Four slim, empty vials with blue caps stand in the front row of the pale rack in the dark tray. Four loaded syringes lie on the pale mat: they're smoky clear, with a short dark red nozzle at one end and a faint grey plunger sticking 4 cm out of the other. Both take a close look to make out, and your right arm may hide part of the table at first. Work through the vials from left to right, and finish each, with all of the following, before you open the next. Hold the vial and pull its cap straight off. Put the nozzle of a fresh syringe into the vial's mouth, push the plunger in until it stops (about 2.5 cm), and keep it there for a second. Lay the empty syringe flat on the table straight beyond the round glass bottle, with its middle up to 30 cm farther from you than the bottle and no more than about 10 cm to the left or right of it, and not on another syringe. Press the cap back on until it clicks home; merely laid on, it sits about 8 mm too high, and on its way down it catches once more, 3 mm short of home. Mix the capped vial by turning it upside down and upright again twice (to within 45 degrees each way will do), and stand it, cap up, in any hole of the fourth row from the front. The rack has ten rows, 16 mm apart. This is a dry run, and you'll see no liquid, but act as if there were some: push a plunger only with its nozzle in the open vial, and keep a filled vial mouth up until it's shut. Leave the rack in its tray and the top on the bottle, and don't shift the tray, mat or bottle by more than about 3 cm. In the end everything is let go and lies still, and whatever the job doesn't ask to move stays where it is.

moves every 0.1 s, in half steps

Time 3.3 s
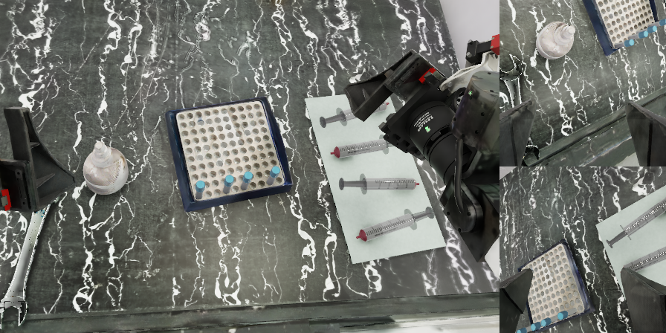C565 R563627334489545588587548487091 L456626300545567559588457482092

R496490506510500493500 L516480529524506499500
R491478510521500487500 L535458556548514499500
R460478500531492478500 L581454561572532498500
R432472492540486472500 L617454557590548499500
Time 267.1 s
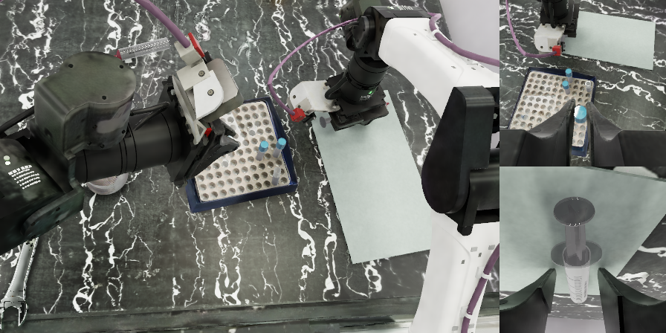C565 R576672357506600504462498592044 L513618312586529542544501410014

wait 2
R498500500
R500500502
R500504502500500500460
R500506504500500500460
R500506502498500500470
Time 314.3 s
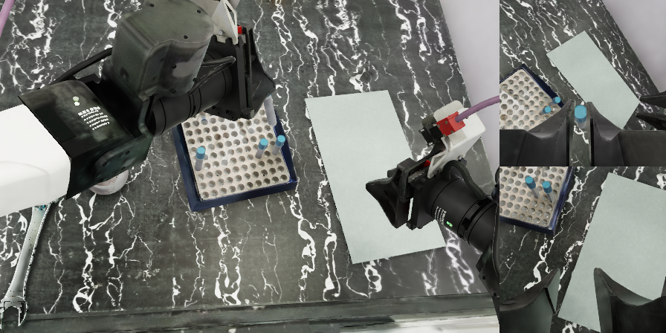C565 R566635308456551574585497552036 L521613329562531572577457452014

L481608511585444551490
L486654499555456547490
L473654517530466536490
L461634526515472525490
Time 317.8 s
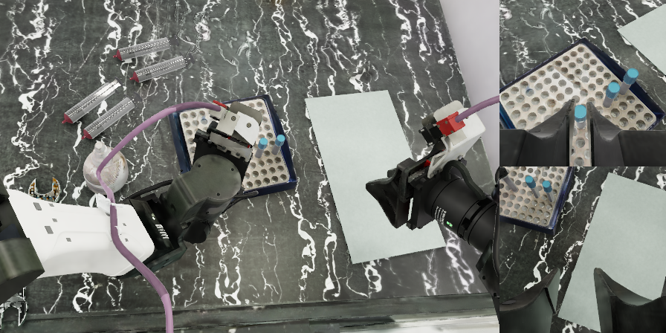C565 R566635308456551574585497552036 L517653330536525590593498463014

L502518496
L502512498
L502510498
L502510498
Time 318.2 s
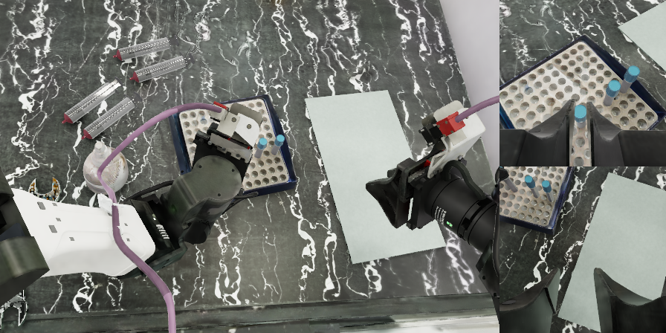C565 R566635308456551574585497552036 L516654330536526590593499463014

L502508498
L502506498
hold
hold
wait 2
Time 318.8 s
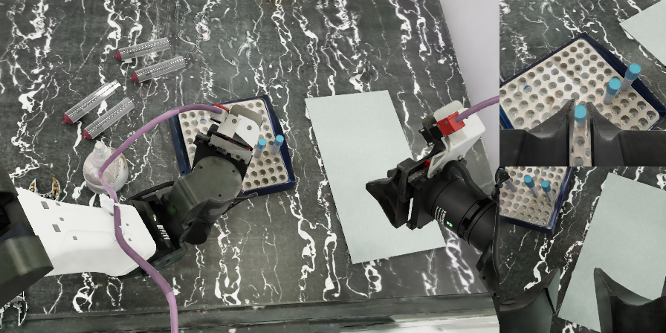C565 R566635308456551574585497552036 L516655330536527589593500463014

hold
hold
hold
L502496500
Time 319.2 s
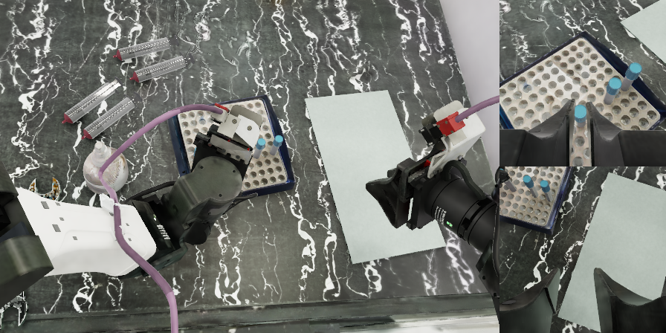C565 R566635308456551574585497552036 L516655329536527589593500463014

L502496500
R500500500500500500540 L502496500500500498515
R500500500500500500540 L502496502500500498515
R500500500500500500540 L500496502500500498513
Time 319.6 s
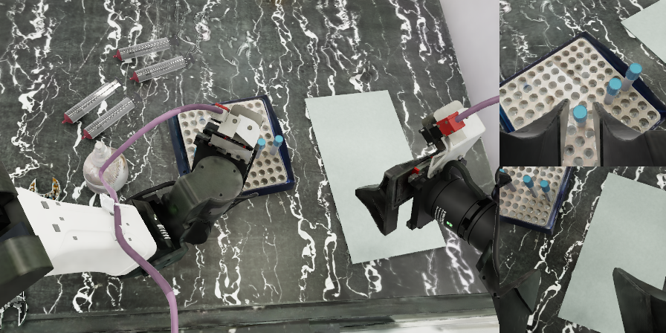C565 R566635308456551574585497552077 L516655330536527589593500463027

R500500500500500500517 L502496500
R500500500500500500512
hold
hold
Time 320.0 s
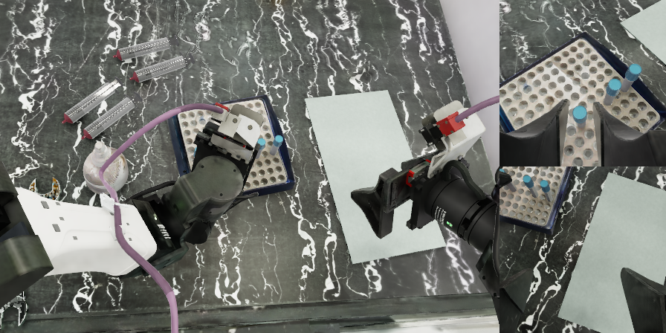C565 R566635308456551574585497552091 L516655330536527589593500463027

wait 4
L502496500
L502492500
L502472500504502494500
L502450500507502490500
L498424500509500486500
L496404498511500485500
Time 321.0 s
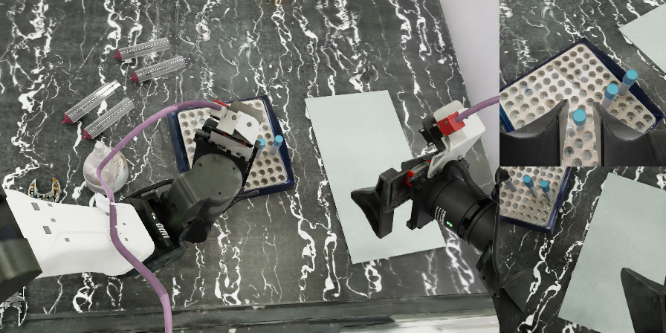C565 R566635308456551574585497552091 L516651330536525590593498463027

L487412485509498490540
L475436475502496500540
L461466448495496512540
L452488423489496521526
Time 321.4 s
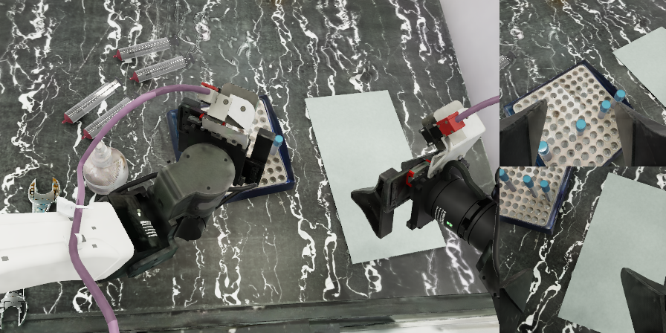C565 R566635308456551574585497552091 L514638327536521591593495464076

L453492405489498521521
L457490403491500520510
L464492424493500514500
L471496442495500510500
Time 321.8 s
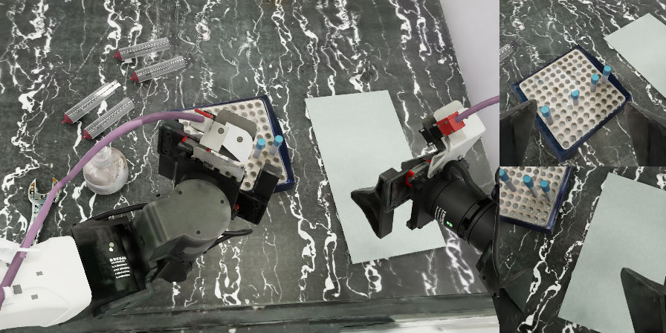C565 R566635308456551574585497552091 L512631313538524589592498461090

L474510466497498510500
L477520481497498510500
L479526489497496510500
L480522493498498508500
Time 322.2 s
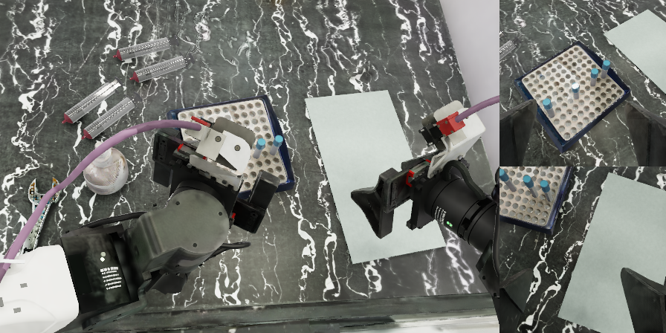C565 R566635308456551574585497552091 L511630311538525589592499461090

L482518493498498508500
L484518493498498506500
L488514493
L492506496
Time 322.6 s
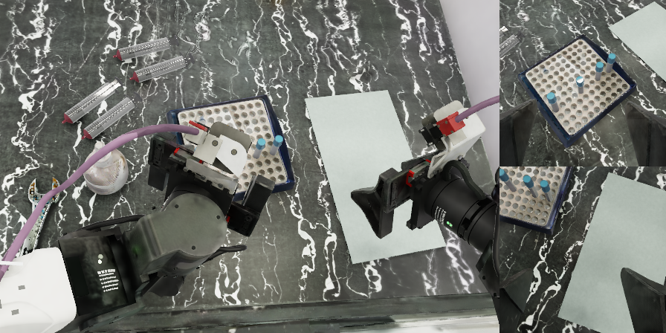C565 R566635308456551574585497552091 L509633310536527589593501462090

hold
hold
hold
hold
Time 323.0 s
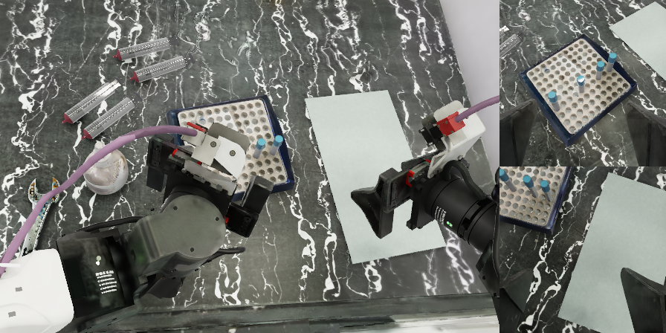C565 R566635308456551574585497552091 L509632310536527589593501463090

hold
hold
hold
hold
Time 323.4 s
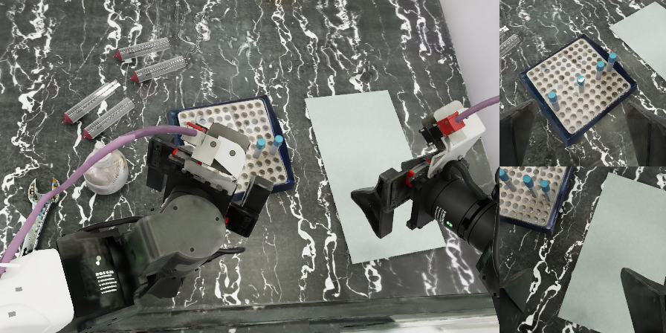C565 R566635308456551574585497552091 L509632310536527589593501463090

hold
hold
hold
hold
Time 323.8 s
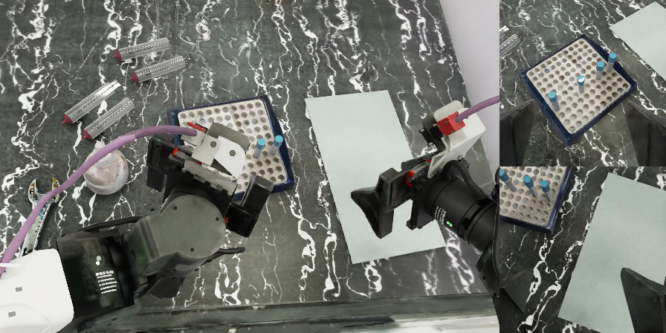C565 R566635308456551574585497552091 L509632310536527589593501463090

hold
hold
hold
hold
